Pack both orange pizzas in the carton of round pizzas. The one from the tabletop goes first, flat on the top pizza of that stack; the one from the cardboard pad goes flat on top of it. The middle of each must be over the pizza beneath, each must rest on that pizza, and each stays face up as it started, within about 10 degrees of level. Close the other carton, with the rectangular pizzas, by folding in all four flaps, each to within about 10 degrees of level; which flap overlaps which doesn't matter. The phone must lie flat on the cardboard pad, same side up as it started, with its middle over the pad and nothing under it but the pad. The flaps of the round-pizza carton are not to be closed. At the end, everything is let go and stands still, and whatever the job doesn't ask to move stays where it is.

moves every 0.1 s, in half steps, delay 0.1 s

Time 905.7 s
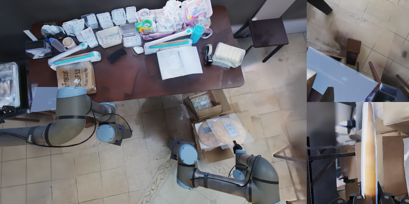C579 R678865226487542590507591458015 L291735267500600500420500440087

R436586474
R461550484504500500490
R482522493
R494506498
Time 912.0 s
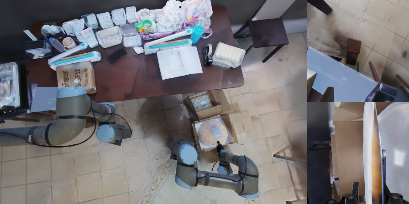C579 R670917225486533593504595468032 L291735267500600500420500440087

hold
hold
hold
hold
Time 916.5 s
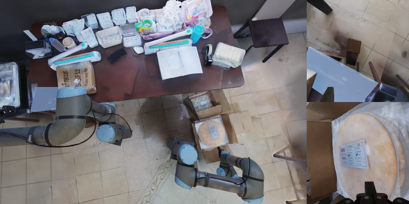C579 R671918210488564576509577437000 L291735267500600500420500440087

R504498500
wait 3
R499496508498496496500
R494486534493484488500
R485472571489466479500
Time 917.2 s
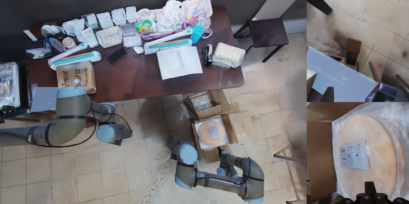C579 R671917212488565575513576436000 L291735267500600500420500440087

R473456606486450469500
R460442629485438459500
R445428644485428451500
R431414649487420447500
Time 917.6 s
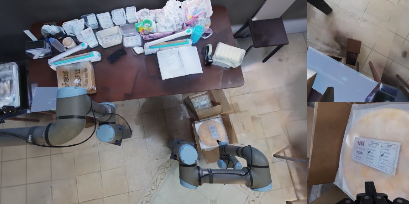C579 R665907234480576562553561442000 L291735267500600500420500440087

R419402647488416443500
R411394638492418440500
R406388624496420442500
R405386606501426446500
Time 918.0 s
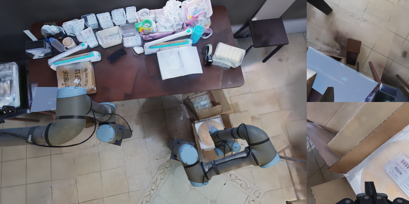C579 R649888260482587546593530479000 L291735267500600500420500440087

R411392588503434452500
R422406565503446460500
R439426546504460470500
R462454527503476482500
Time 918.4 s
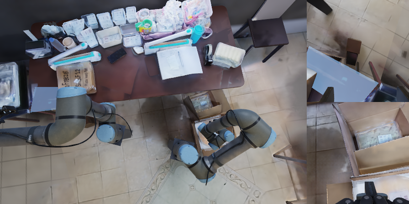C579 R635870274490590543599503515000 L291735267500600500420500440087

R483480511501490492500
R496496502
hold
hold
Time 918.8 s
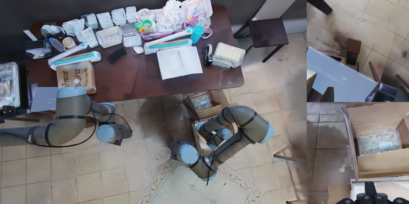C579 R633867275492590543598500520000 L291735267500600500420500440087

hold
R505508512
R517526549502498494500
R531554604503500488500
R534578658507500484500
R525594701511502481500
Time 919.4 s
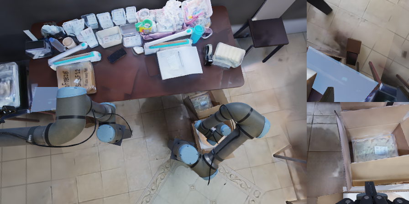C579 R637875292497589545598493520000 L291735267500600500420500440087

R501600728515502481500
R471600738521504483500
R443594730525504486500
R419584708525504490500
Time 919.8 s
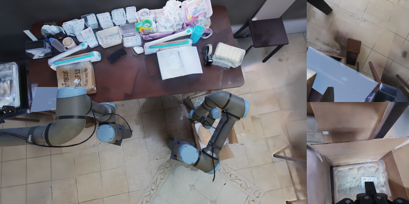C579 R635893335508582556597479516000 L291735267500600500420500440087

R411570672524504494500
R418552628520504497500
R445534576514502499500
R474516532
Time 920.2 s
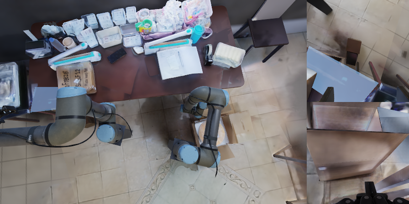C579 R620903361512574566596475511000 L291735267500600500420500440087

R494506506
hold
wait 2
R500514496
R500526496
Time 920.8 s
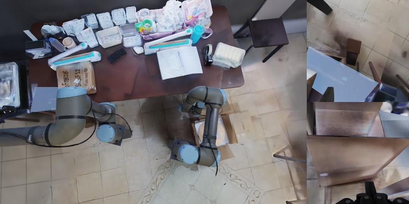C579 R619904362512573567596475511000 L291735267500600500420500440087

R500534496
R502532496
R502526496
R505518486498500500500
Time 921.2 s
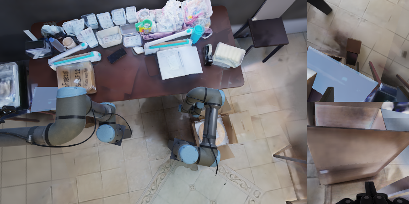C579 R619910361512574567596475511000 L291735267500600500420500440087

R509512477494498502500
R512510469492498503500
R510508475494498502500
R510504475494498500500
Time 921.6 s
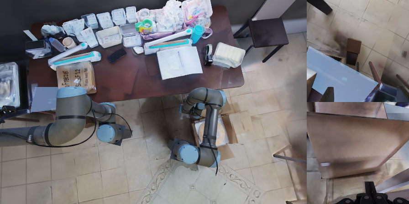C579 R621912357510576564596476513000 L291735267500600500420500440087

R512502473494498502500
R514500469492498503500
R514498471494498502500
R510498475494498502500
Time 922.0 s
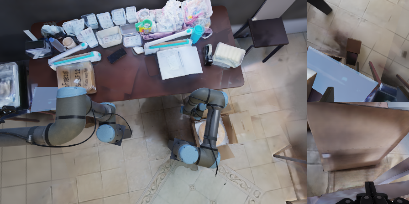C579 R623913352508579561596478515000 L291735267500600500420500440087

R510502475494498502500
R512504473494498502500
R514506471492496503500
R512506471492498503500
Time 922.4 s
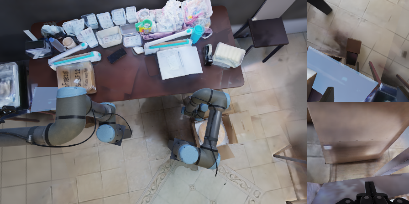C579 R624914346506582558597481518000 L291735267500600500420500440087

R511504477494498502500
R510506475494498502500
R510510475494498502500
R510514473492498503500
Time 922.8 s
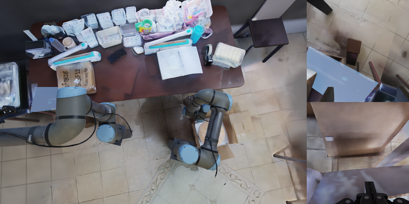C579 R626916342504584554597483520000 L291735267500600500420500440087

R510516475492498503500
R510516475492498503500
R509516479494498502500
R509520479494498502500
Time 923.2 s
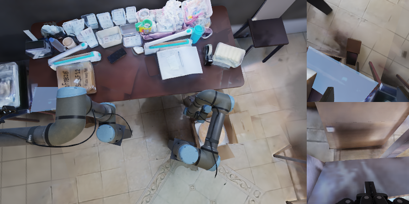C579 R628919338502587550597485522000 L291735267500600500420500440087

R509524477492496503500
R509526477492496503500
R507520482494498502500
R507522484494498502500
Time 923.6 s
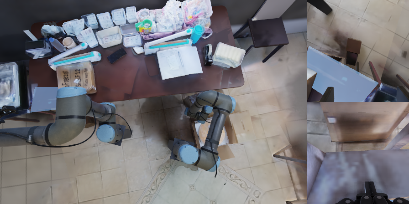C579 R629923334499589546596488524000 L291735267500600500420500440087

R507526484492498503500
R507530484490496503500
R505530484492498503500
R505524486494498502500
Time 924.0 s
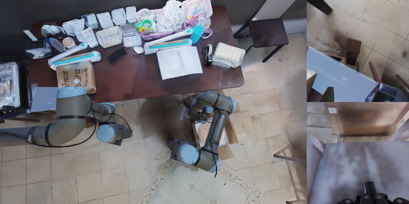C579 R630928332497591541596491527000 L291735267500600500420500440087

R505526488494498502500
R505528490492498503500
R503532490490498503500
R503532490490498503500
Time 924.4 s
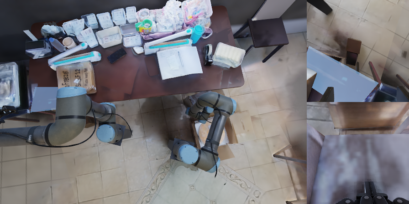C579 R630933330495593537596494528000 L291735267500600500420500440087

R503528492492496503500
R504526494494498502500
R502524496494498502500
R502526496494498502500
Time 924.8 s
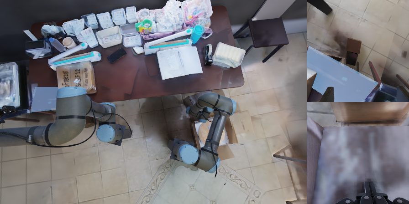C579 R631938329493594533595497530000 L291735267500600500420500440087

R502524496494498502500
R502520496494498502500
R502518498494498502500
R502516498
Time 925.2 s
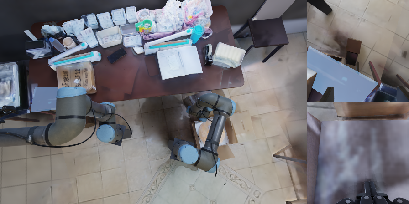C579 R631942328491595529595499532000 L291735267500600500420500440087

R502514498496500502500
R500496496
R502480498
R502466500
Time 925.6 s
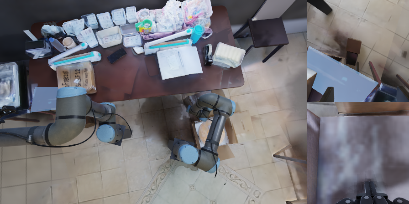C579 R631942328490596527595501532000 L291735267500600500420500440087

R502466504
R502480502
R502490502
R502498502
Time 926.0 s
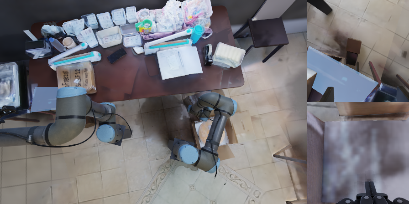C579 R631938328490596527595501532000 L291735267500600500420500440087

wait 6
R516482495498500498500
R554440472492500495500
R598388436481500491500
R624346398475500490500
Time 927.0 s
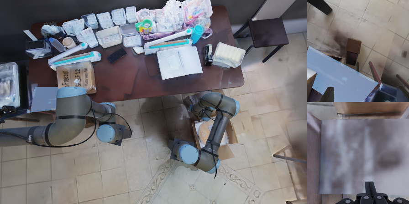C579 R639929323493597523595500532000 L291735267500600500420500440087

R618334370473500490500
R592352368476500494500
R556400400482500497500
R523454452492500499500
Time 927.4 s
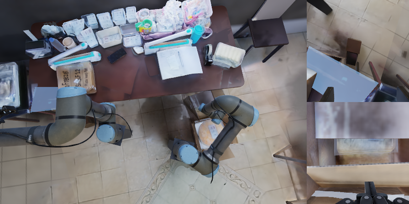C579 R657902301497600507595500532000 L291735267500600500420500440087

R505490488
hold
hold
hold
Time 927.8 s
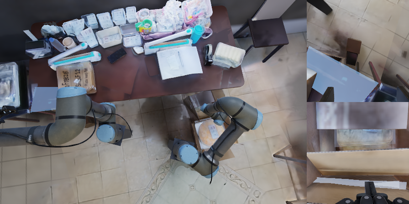C579 R658900300498600507595500532000 L291735267500600500420500440087

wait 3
R498514500
R498524502
R498532506
R498532506
R498530506
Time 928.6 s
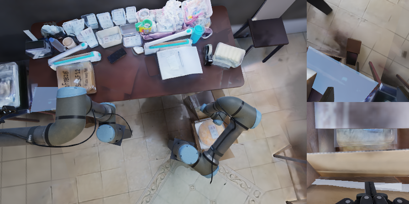C579 R658905300498600506595500532000 L291735267500600500420500440087

R498530506
R498530506
R498532506
R500532504
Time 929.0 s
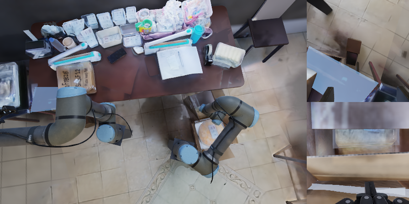C579 R657911301498600506595500532000 L291735267500600500420500440087

R500528506
R499528508
R497528512
R497530514
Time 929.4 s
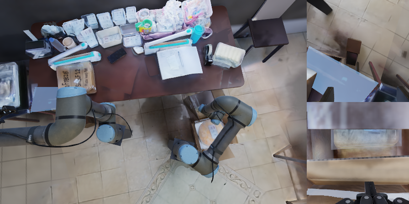C579 R657916302498600506595500532000 L291735267500600500420500440087

R497528514
R497522510
R495520514502500502500
R493518518
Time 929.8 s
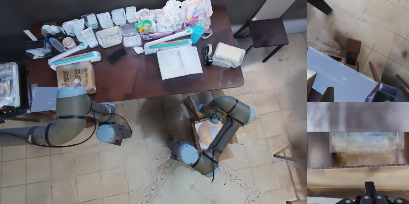C579 R656921304498600507595500532000 L291735267500600500420500440087

R492522525
R492522525
R493520522502500500500
R493520518
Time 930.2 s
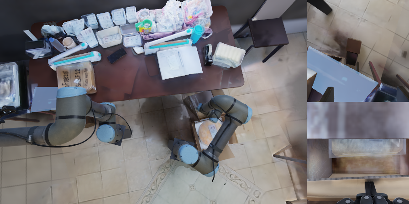C579 R655924309497600507595500532000 L291735267500600500420500440087

R495524516504500502500
R495528518
R495528518
R495524514
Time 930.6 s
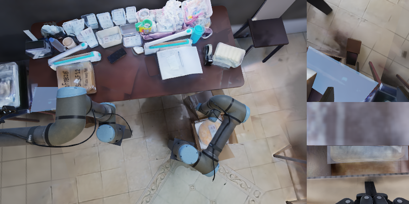C579 R654929312497600509595500532000 L291735267500600500420500440087

R495526512502500500500
R497528510
R497530512504500502500
R497530512
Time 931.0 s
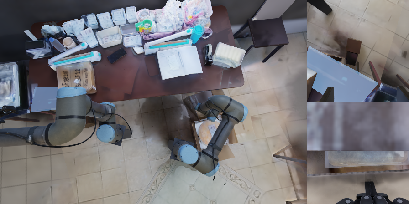C579 R653934314496599510595500532000 L291735267500600500420500440087

R497528510
R498528504
R498526502502500500500
R498524502
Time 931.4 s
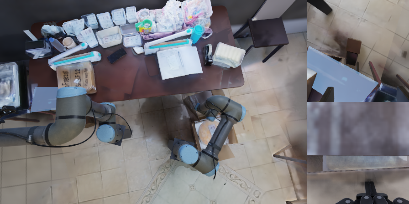C579 R653939315496599511595500532000 L291735267500600500420500440087

R498520504
R500520502
R500518502502500502500
R500516500
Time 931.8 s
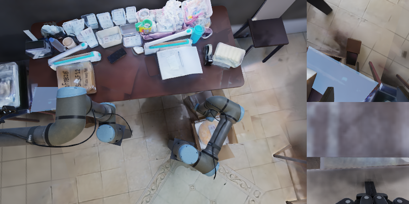C579 R653943316496599512595500532000 L291735267500600500420500440087

R500514500
R500496500
R500480500
R500466500
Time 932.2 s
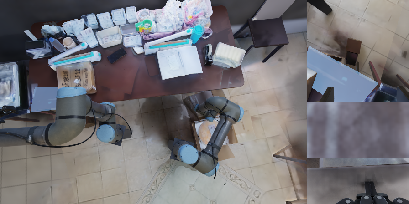C579 R652943315495599512595501532000 L291735267500600500420500440087

R502468504
R502478504
R502490504
R502496504
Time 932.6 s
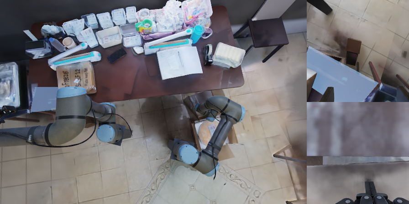C579 R652940315495599512595501532000 L291735267500600500420500440087

R502496504
R502496504
R502498504
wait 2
R531482522508500501500
R617434571524504504500
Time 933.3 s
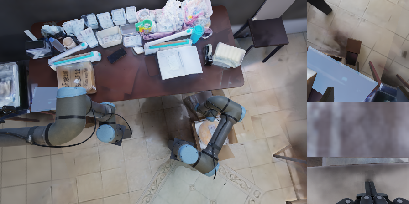C579 R653939316495599514595500532000 L291735267500600500420500440087

R730358612545506507500
R684384580534506504500
R714346556538504500500
R726322528538502496500
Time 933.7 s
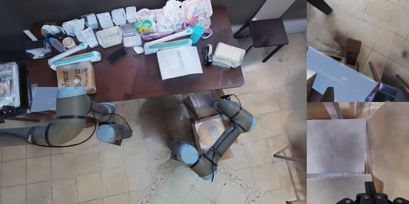C579 R686918331493593535596497528000 L291735267500600500420500440087

R702342521534502496500
R612402499518502497500
R538468498506502500500
R530476496
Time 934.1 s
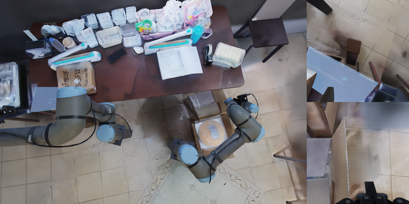C579 R716894334496586551596490526000 L291735267500600500420500440087

hold
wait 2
R498514500
R494526498
R492534497
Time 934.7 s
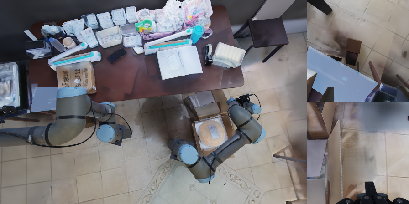C579 R716895334496586551596490525000 L291735267500600500420500440087

R492534497
R494530498
R492530499
R492532499
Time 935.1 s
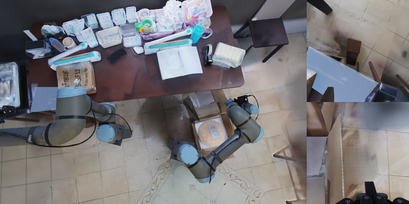C579 R715900333496586551596490525000 L291735267500600500420500440087

R492536499
R492536499
R492530499
R492530497
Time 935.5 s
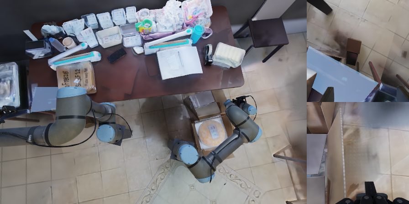C579 R714906333496586551596490526000 L291735267500600500420500440087

R494530496
R492534497
R492536499
R492530499
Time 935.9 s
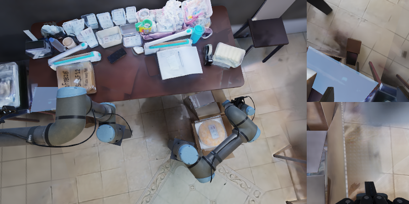C579 R713911333496586551596490526000 L291735267500600500420500440087

R492530497
R490530495
R486534495
R486530497
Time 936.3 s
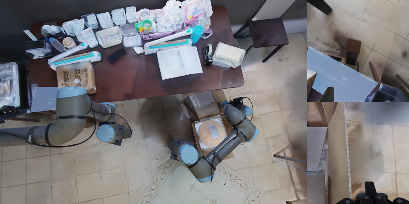C579 R711916332496586551596490526000 L291735267500600500420500440087

R482514493498498500500
R475502492
R469492488496498500500
R471488492
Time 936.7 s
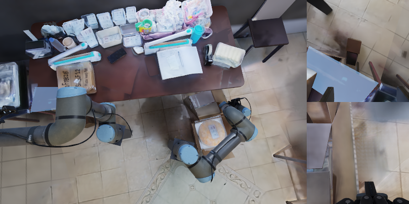C579 R707918330495586550596490526000 L291735267500600500420500440087

R471486492496500500500
R471488492
R471486492496500502500
R471488490
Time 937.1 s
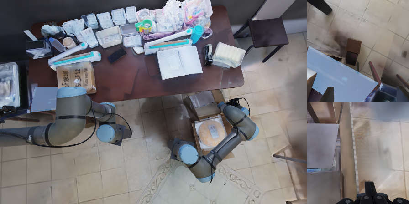C579 R702916328495587548596491527000 L291735267500600500420500440087

R477488491
R477492491498498500500
R475494492
R469496492
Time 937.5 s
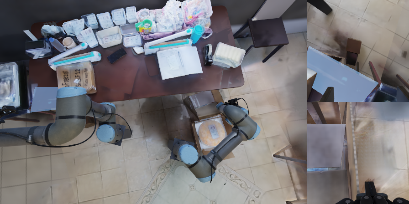C579 R698915327494588547596492528000 L291735267500600500420500440087

R469496490498500500500
R473494492
R475496492496500500500
R473500492
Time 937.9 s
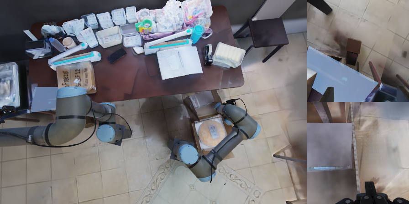C579 R692914325493589546596493528000 L291735267500600500420500440087

R469502490496498500500
R469502490
R475500492
R475502492498500500500
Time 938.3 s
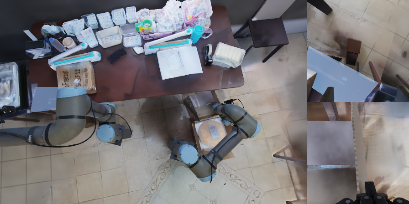C579 R687915323493589544596493529000 L291735267500600500420500440087

R475504492
R471508492496500500500
R471508490
R473508492
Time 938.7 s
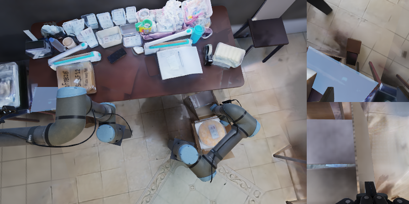C579 R682916321493590543596494529000 L291735267500600500420500440087

R477510491498498500500
R475516492496498502500
R471522488
R469522488
